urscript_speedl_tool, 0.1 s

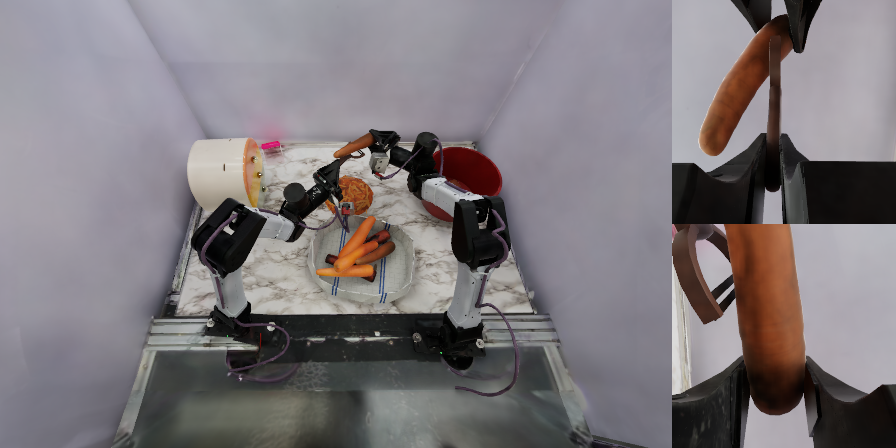R 112 605 654, -86 -1 50, 14 -97 22, 38. L 8 627 561, 75 -17 64, 14 99 9, 10. Camera 853, 0 87 49, 100 0 0

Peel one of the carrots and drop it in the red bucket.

speedl(in_tool([0.000, 0.000, 0.000, 0.00, 0.00, 0.00]), a=5) # right
rq_move(255) # right
speedl(in_tool([-0.001, -0.038, -0.017, 0.00, 0.00, 0.00]), a=5) # left
rq_move(255) # left
